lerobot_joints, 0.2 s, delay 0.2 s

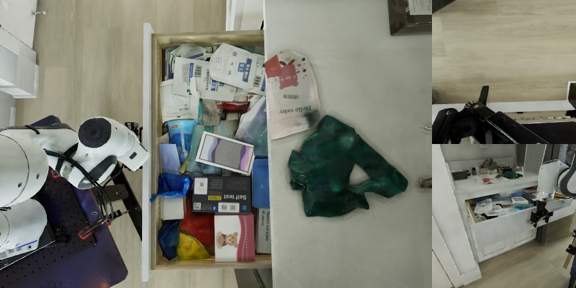R joints 0 24 2 -151 -22 175 50, 397 53 -190, 0 0 -100, 45 89 0, 87. Camera 590 -154 765, 5 10 -99, 88 -47 -1
{"j1.pos": 0.3, "j2.pos": 24.1, "j3.pos": 2.5, "j4.pos": -151.2, "j5.pos": -21.8, "j6.pos": 175.1, "j7.pos": 49.7, "grip.pos": 100}

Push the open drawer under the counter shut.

{"j1.pos": 3.8, "j2.pos": 27.9, "j3.pos": -4.3, "j4.pos": -142.8, "j5.pos": -23.5, "j6.pos": 175.7, "j7.pos": 48.5, "grip.pos": 100}
